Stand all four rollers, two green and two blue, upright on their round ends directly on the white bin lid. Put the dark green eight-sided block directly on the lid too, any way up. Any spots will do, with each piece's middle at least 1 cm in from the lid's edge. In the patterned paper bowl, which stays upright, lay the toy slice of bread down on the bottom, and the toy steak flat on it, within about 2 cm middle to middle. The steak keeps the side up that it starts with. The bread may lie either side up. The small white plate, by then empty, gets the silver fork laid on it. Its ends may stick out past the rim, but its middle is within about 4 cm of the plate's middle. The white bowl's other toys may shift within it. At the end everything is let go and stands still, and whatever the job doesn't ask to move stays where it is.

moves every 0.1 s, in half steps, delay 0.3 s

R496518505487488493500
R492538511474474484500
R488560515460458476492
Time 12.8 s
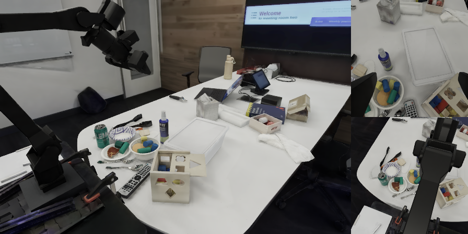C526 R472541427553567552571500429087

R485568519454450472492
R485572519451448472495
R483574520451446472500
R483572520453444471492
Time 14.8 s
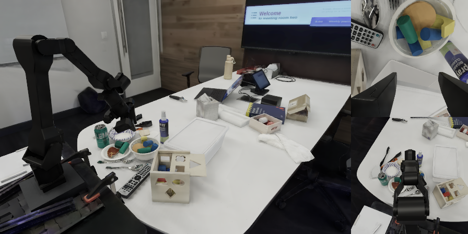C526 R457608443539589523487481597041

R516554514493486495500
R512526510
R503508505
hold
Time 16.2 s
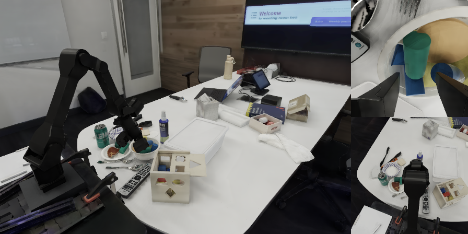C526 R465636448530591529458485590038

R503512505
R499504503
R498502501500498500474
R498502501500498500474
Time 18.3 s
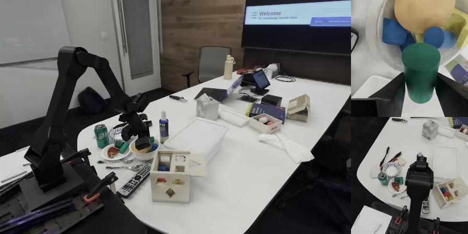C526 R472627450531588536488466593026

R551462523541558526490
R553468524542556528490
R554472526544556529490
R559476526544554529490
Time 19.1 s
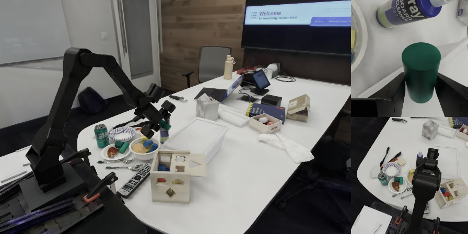C526 R492614460540574553567436538026

R561478529548544536490
R561480531551544536490
R565482529551542536490
R565488529552540538490
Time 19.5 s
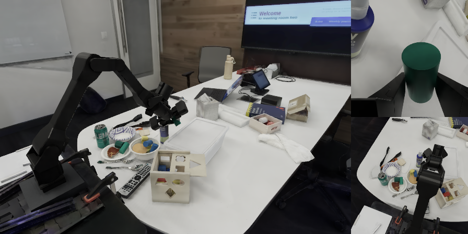C526 R504611466545566560586450491026

R566488531553538540490
R552514525541528530490
R536540517530520523490
R515554508513508511490
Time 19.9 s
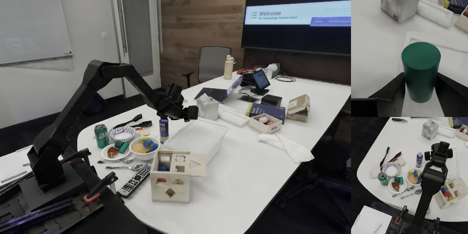C526 R517608473549556567586483452026

R506548503
R501524502
R501508502
hold
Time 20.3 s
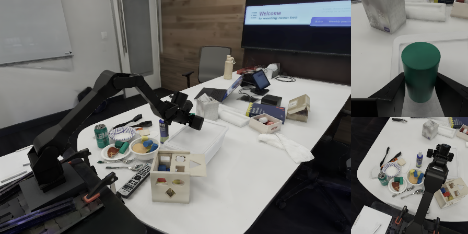C526 R523616475550551570580504440026

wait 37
R499502498
R501506497
R500506500500500500528
R500500500500500500528
R500500500500500500521
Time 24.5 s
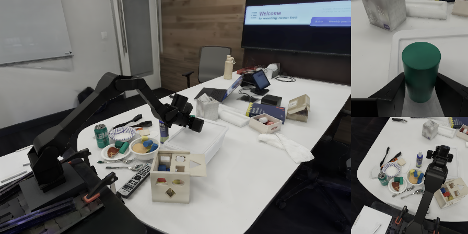C526 R523618476550551570580503440025

hold
hold
hold
hold
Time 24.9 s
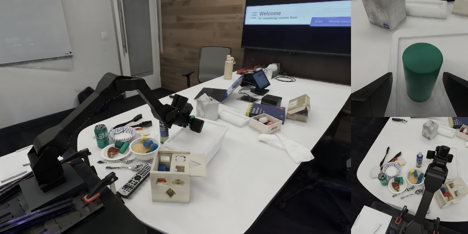C526 R523619476550551570580503440053

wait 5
R493474490
R485446481
R466436452495502503500
R451442429489504506500
R427466412483504511500
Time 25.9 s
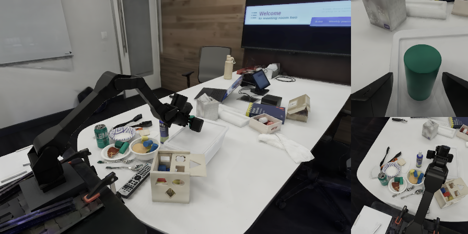C526 R522616474550551570580503440052

R410482412481502515500
R394510427481496515493
R384528443480492513493
R377540461480486513494
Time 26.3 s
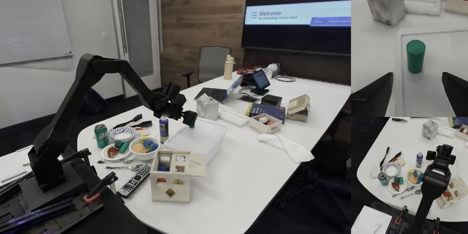C526 R511604461549558565579503438052

R377544468480484513500
R381556488479480511495
R385566504478476509500
R400572521480476508500
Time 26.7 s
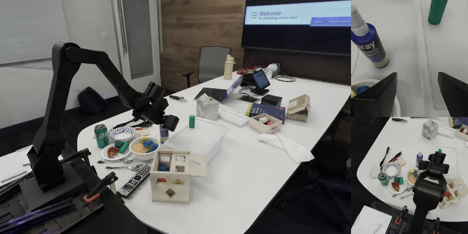C526 R488609450539571559582502443039

R414576530481476508500
R452564530489484506500
R485550528495492503500
R502524517
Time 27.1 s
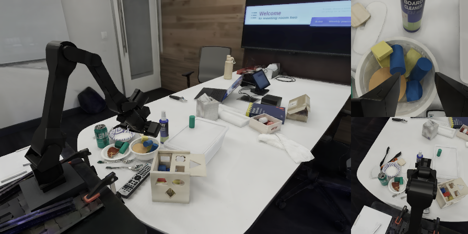C526 R467621451524581553591500458036

R501508506
hold
hold
hold
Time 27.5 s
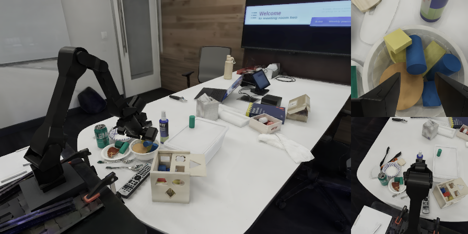C526 R463629455520584551593501463036

hold
R506522511500494500500
R512544523502486499500
R517550532502490499505
R514546531502494499505
R510536527
R508526519
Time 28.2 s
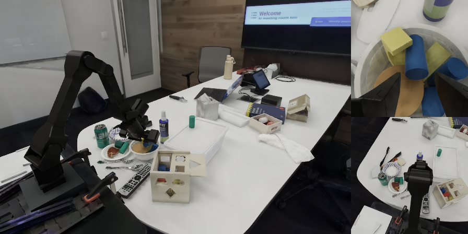C526 R464635457518583552595501467037

R503510510
R502502504
R500500500499500498471
R501498502499500498471
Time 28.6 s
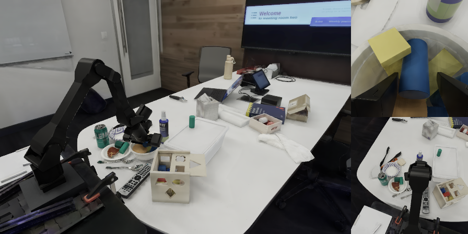C526 R466642462517583553595501469040

R501500502500502500485
R503500501500502500488
R502500499500500500488
R500500500500500500488
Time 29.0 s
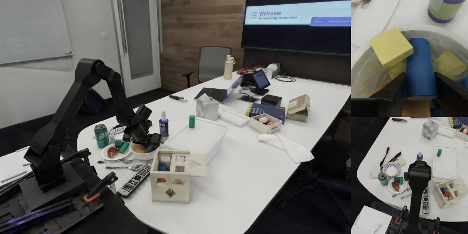C526 R466642462517583553595500469025

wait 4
R503470492
R505442484499498498490
R523422483490478481490
R536416488482460462490
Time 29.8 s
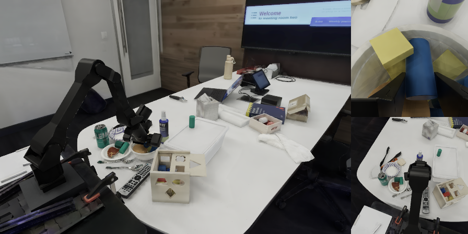C526 R466641462517583553595500469025

R548422493475448452490
R552430495472444451490
R557438497469442451490
R560444498468442451490
